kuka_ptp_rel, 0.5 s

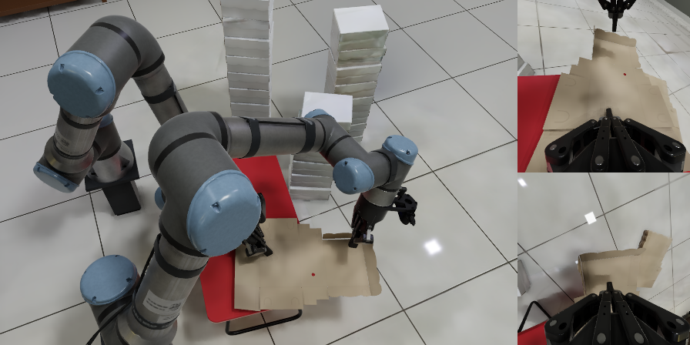R joints -76 -119 -90 -79 84 35, 585 -269 73, -27 -17 -95, -32 -91 25, 1. L joints -127 -120 -134 21 90 -25, 374 -195 17, 49 -37 -79, -28 -92 26, 0. Camera 189 -703 1088, 18 57 -80, 95 -31 0

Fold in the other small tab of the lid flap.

R: PTP_REL {A1 -5.49, A2 0.99, A3 -2.40, A4 5.39, A5 5.47, A6 -5.69}
R: GRIP(0.3)
L: PTP_REL {A1 0.03, A2 -0.02, A3 0.07, A4 -0.05, A5 -0.02, A6 0.02}
L: GRIP(0.1)
